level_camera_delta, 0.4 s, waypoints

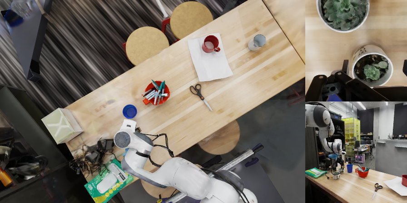R -129 1354 -73, 0 100 -1, -87 -1 -50, 88. Camera 1439, 0 100 9, 100 0 0

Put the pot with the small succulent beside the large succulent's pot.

R495539504501504499500
